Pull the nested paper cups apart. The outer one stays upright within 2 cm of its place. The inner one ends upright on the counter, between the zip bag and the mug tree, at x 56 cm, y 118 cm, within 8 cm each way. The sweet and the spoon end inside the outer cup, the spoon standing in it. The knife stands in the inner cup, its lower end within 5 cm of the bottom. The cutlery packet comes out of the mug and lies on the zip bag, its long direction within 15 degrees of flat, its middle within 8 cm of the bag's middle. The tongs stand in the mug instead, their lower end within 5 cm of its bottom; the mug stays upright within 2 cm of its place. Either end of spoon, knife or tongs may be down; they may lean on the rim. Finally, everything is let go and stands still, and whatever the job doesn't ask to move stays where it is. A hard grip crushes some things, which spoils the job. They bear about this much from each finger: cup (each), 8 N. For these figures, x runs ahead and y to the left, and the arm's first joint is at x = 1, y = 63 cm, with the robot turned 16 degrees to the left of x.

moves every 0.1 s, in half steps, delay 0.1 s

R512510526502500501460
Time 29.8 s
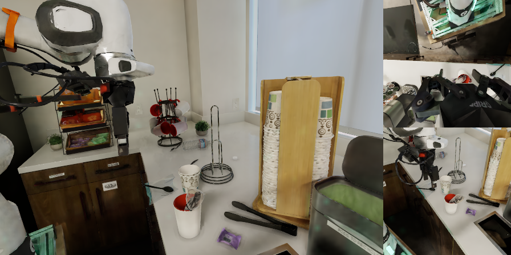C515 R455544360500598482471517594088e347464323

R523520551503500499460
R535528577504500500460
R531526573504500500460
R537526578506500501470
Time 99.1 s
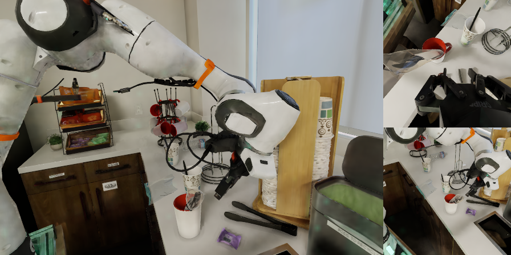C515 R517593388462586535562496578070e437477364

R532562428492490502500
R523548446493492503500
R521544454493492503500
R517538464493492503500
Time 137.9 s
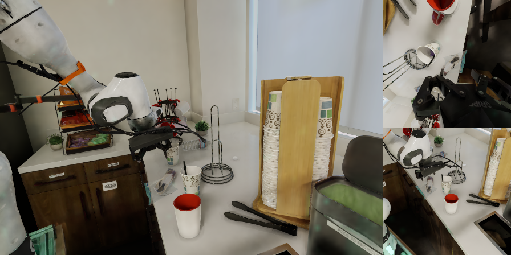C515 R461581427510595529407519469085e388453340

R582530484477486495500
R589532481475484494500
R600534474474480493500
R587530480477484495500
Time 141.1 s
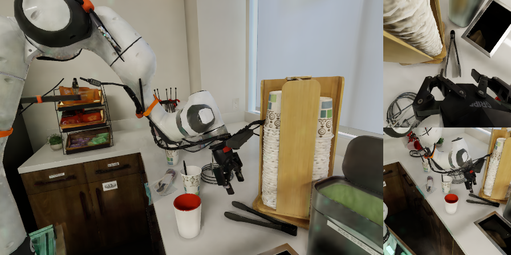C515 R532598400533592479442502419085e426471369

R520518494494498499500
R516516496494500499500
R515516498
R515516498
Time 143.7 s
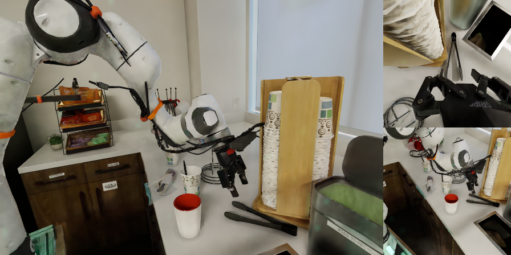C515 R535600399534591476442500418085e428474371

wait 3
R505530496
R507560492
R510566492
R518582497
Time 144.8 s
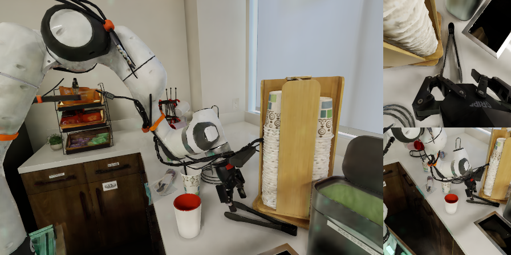C515 R533614396531592475442498419085e433479374

R535552507501498494500
R535534507501498494500
R533522508501498494500
R526522504
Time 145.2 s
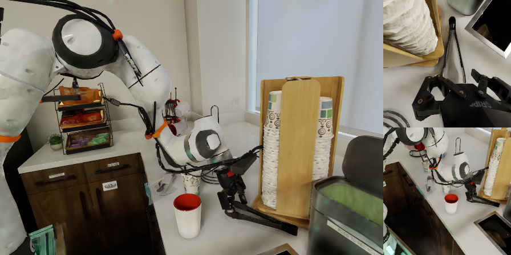C515 R534619397531592476442498419085e435482376

R524522503
R522520502500498496460
R522520502500498496460
R519520500499498497460
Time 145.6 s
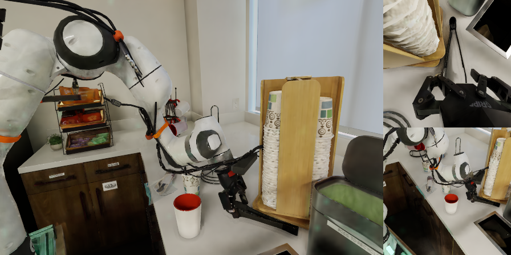C515 R535619397532592476442499419082e436483376

R513522498499498497460
R512516503501498498460
R511504505501498498460
R503504499500500500460
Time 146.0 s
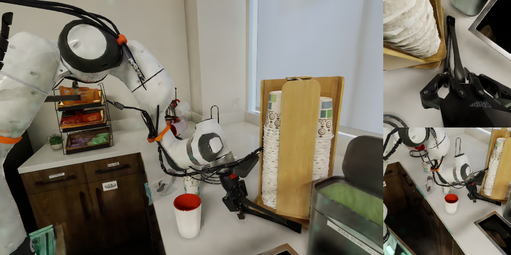C515 R537621397534591477443500418038e437485377

R498506496499500502466
R495506497499500502475
R499498502500500500485
R501492505501500498490
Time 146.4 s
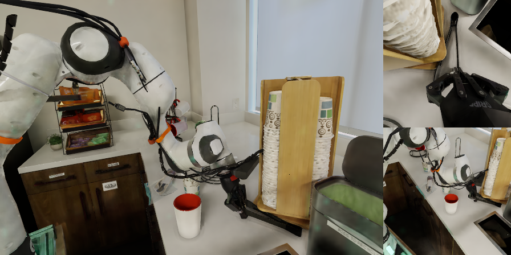C515 R537623397533591476443499418009e438486378

R501492505501500498491
R501492505501500498491
R501492505
R501492505
R501492505
R501492505
R496466507
R492442509
R486402515
R479360520
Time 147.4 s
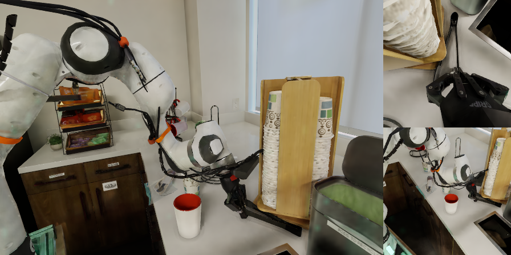C515 R537623397533591476443499418009e437485378

R482364517
R487380511503500499489e453428455
R487408502503500499487e464444459
R491430495502500501487
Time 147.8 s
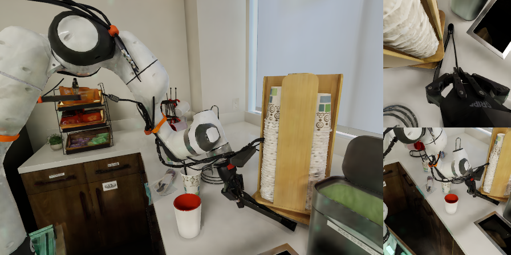C515 R535613400534591476442500418012e433480376

R496446491500500500487
R501452491
R505456491
R502468492500498500492
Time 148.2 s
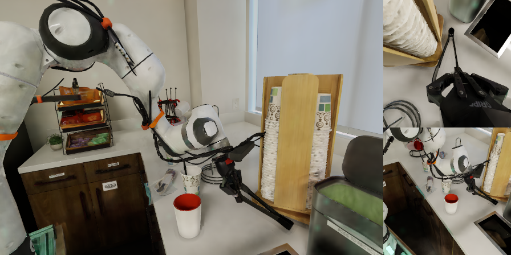C515 R535607400534591477442501418008e431477374

R487504490497500505492
R478536494496500507492
R480546498496500507492
R490538501
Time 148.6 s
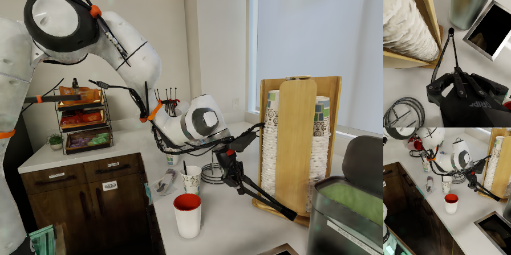C515 R536601399535591477442502418008e429473370

R503522502
R510508503
R515498507
R515494507
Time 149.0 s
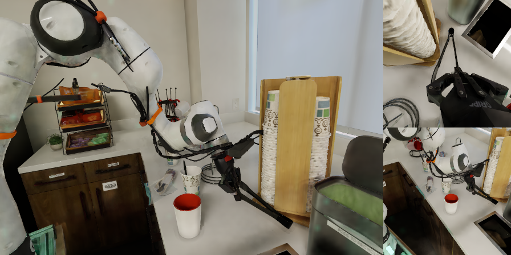C515 R533606398532591476443498418008e430475372

R511494505
R506498501
hold
hold
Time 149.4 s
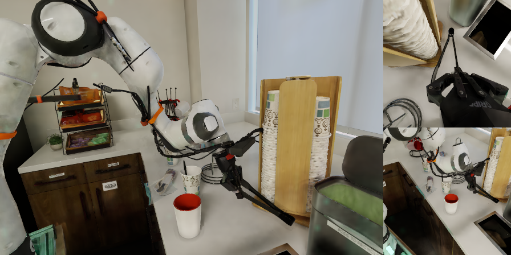C515 R535605399533591476443499418008e430475372

hold
hold
hold
hold
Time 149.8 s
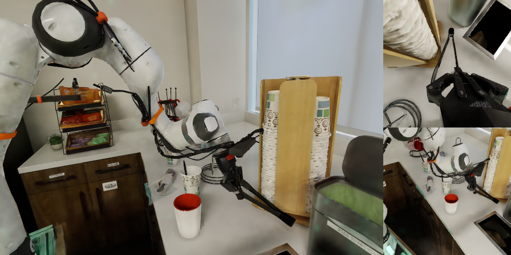C515 R535605399533591476442499418008e430476372

hold
hold
hold
hold
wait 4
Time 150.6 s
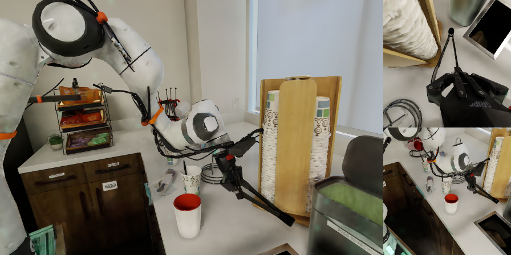C515 R535605399533591476442499418008e430475372

hold
R489454498510498511492
R480406495520498521492
R470360491526496530492
R462328482529496534492
R464362483519494526492
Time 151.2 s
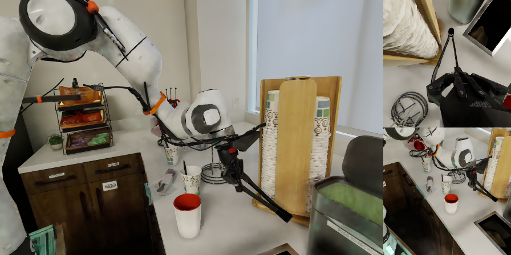C515 R534596400525596485441502420008e428471367

R453368485521492527492
R443374489523492532492
R435364491527492537492
R435348488529492536492
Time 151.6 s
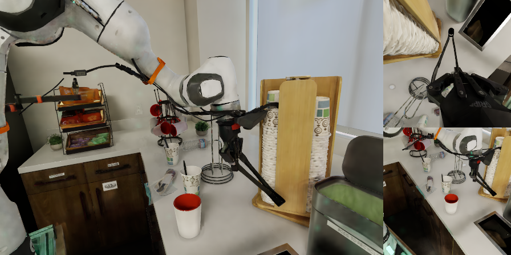C515 R529575398511599497440504420008e420464357

R413356482533492539492
R391370476536492541492
R383408473531492538492
R384438472528492531492
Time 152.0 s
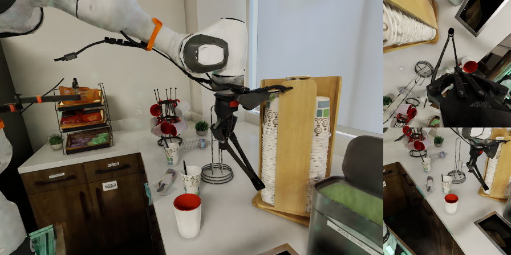C515 R518555397492599514440506421008e413459351

R387462471523492528492
R405480475518494520492
R403486474516494519492
R398488471518494520492
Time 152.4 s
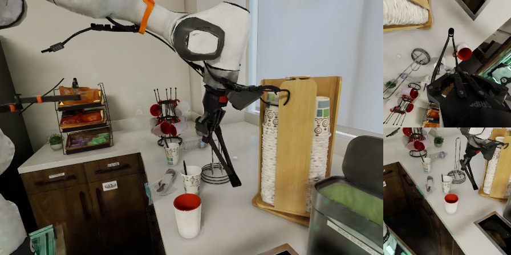C515 R505549394479594525440508421008e407457346

R389488468520494521492
R404488470517496518492
R410488471515496514492
R419488475513496513492
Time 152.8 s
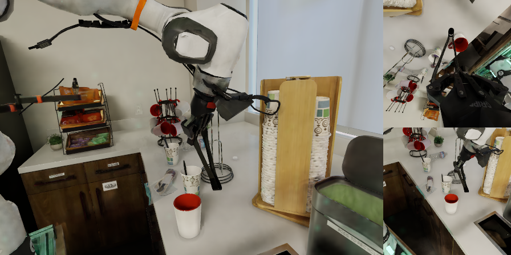C515 R493549391470590532439508421008e402455343

R425488478514496511492
R433488480513496510492
R441490481511496509492
R449490483509496508492
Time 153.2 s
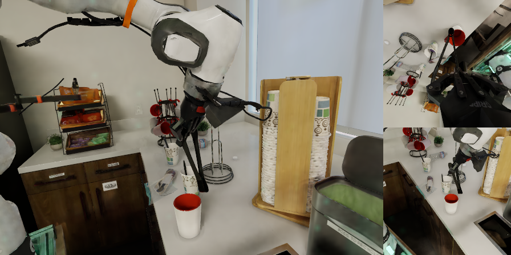C515 R486549390465586536439509421008e398454341

R454490484509496505492
R457490486509496505492
R458488484507496504492
R458488484507496504492
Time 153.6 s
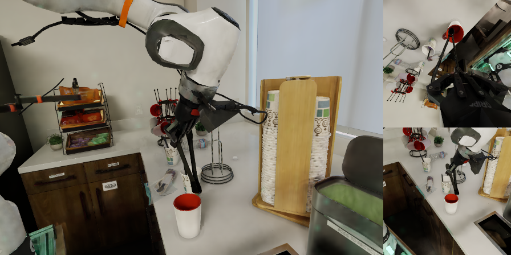C515 R482549388463584539439509421008e396454340

R464488485507496504492
R470488489505496503492
R474490489505496503492
R478490489
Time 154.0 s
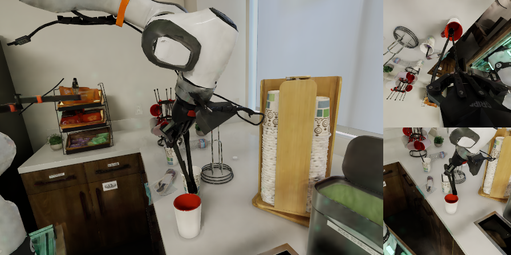C515 R480548388461583540439509422008e394454339

R480490490
R480490490
R484492492
R487494494
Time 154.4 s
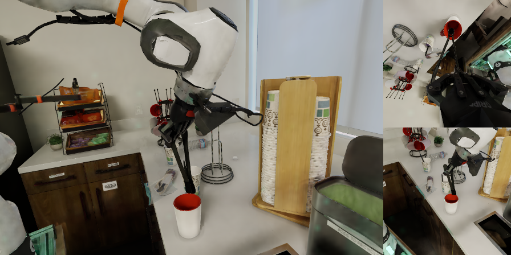C515 R478548387460582541439510421008e394454339

R491496499
R496500502
hold
hold
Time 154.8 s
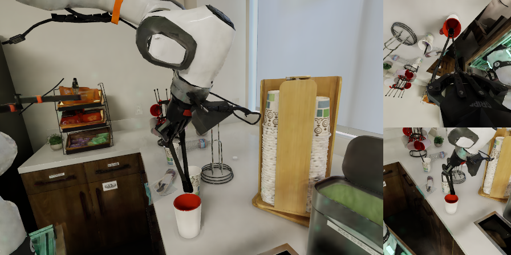C515 R476547387460582541440510421008e392454338

R504502500
R505502499
R505502499
R504502500
R504502500
R504502500
R504502500
R504502500
R504502500
R504502500
R504500500
R504500500
R504498500
R504498500
hold
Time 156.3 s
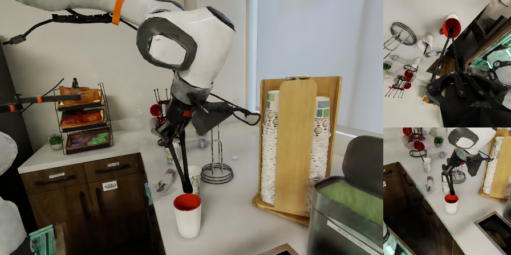C515 R476547387460582541440510421008e393454338

hold
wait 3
R497530501498500499492
R495560504498500496492
R495562504
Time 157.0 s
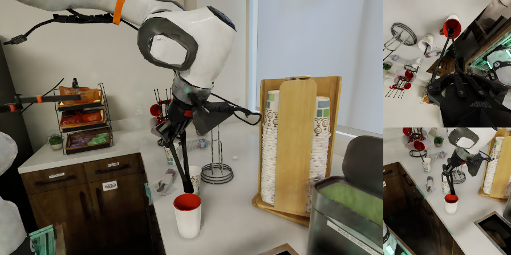C515 R477548387460582541440510421008e393454339

R489578507498500496492
R485586510496498495492
R485570510
R484572511
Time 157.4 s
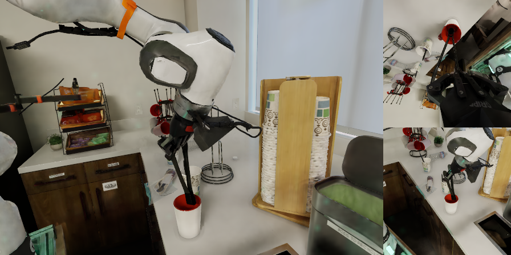C515 R478557386461583540439509421008e395454340

R485568510499498495492
R488566509499498495492
R486548508
R486542508
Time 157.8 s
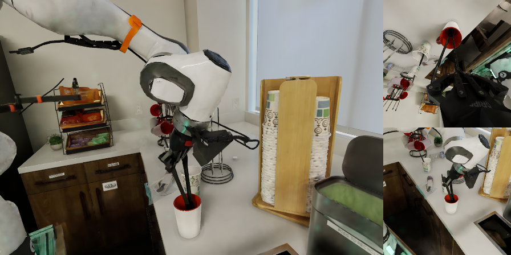C515 R477568387462584538440509421008e399454341

R489536507500498496492
R489534507
R489532507
R489530507500498496492
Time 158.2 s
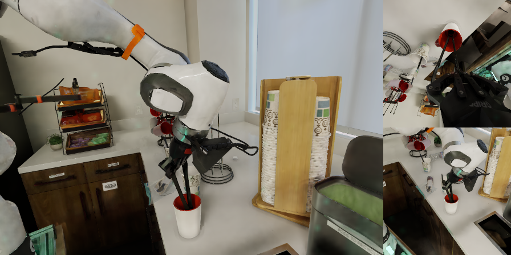C515 R476573387463585538440509421008e400455342

R489528507
R489526507
R488524509499498495492
R489520507
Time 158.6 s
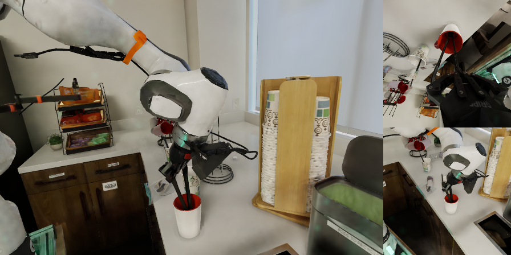C515 R476576387463585538439509421008e401455343

R489514507
R489510507
R490506505
R490506505
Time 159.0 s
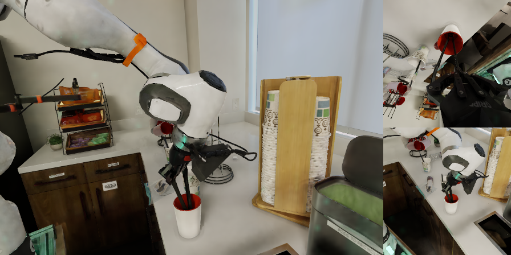C515 R476578388464586537440509421008e402455343

R490506505
R490506505
R490504505
R491500504
R495496501
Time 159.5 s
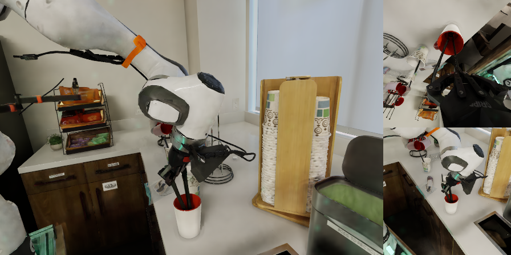C515 R475579388464586537440509420008e402455343

R497494501
R498494499
R498494499
hold
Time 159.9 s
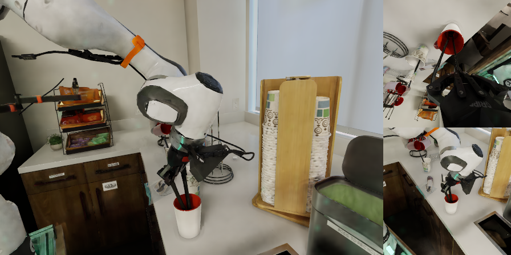C515 R475579388465586537441510420008e401455343

hold
hold
hold
hold
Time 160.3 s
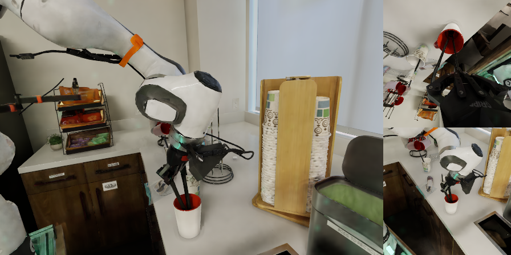C515 R475579388465586537441510420008e400455343

R503502499499500502530
R503502499499500502530
R503502499499500502529
R503502499499500502520
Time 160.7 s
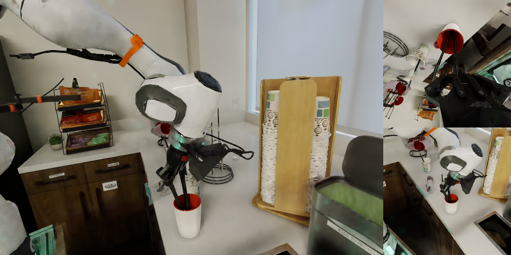C515 R475579388465586537441510420022e400455343

R503502499499500502511
hold
hold
hold
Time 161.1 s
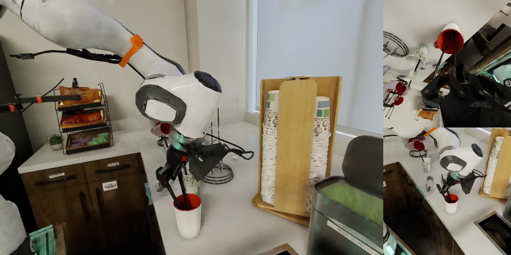C515 R475579388465586537441510420038e400455343

hold
hold
hold
hold
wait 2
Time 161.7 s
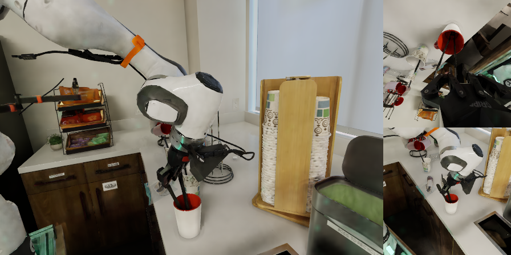C515 R475579388465586537441510420038e401455343

R497498498
R497498498
R497498498
R497498498
R497498498
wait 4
R514456485
R528416470
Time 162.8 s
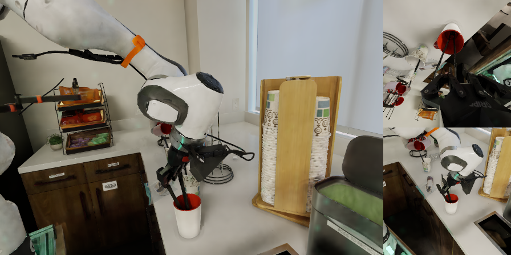C515 R475579388464586537440509420038e401455343

R540382449496502495500
R544366435491504488500
R535372419482506480540
R525384412472506473540
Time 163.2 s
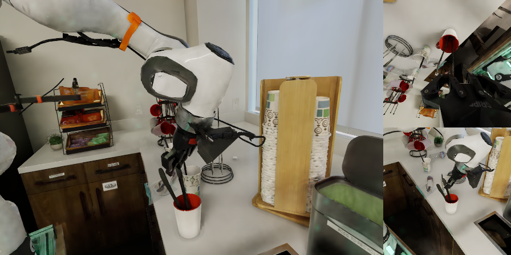C515 R481564381466588534440508420039e397454340

R517398407466508468540
R513406410464508467539
R504436439475506476530
R497466470486504485521
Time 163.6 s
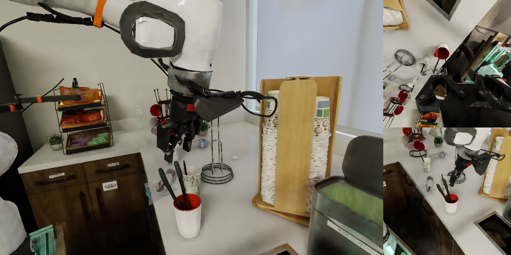C515 R486548366481596520438504422072e385453335

R494494491492502493512
R493510500
R495514501
R496512502
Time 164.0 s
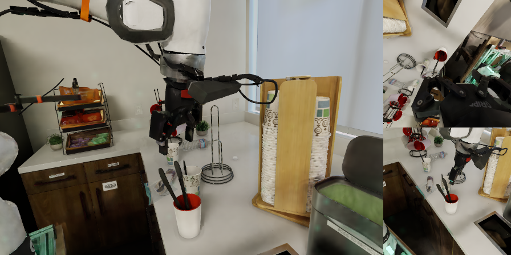C515 R486544364485598516437503423089e380453334

R499510502
R502506501
R504502500
R504500500
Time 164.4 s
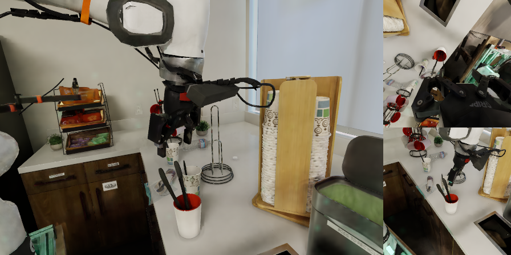C515 R485545364484598515437502422089e380453334

R504498500
hold
hold
hold
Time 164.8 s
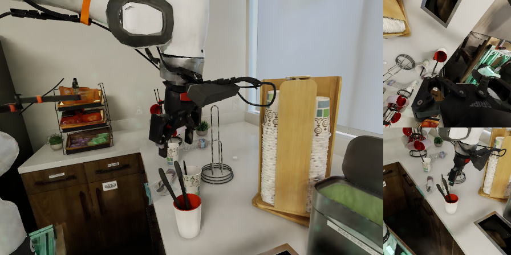C515 R485545364485598515437503422089e380453334

hold
hold
hold
hold
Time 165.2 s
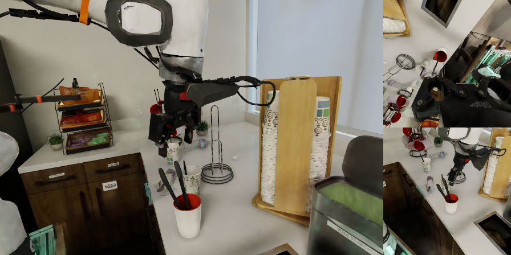C515 R485545364486598515437503422089e379453334

hold
hold
hold
hold
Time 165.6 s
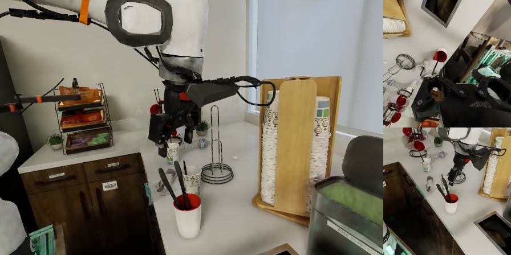C515 R485545364486598515437503422089e379453334

hold
hold
hold
hold
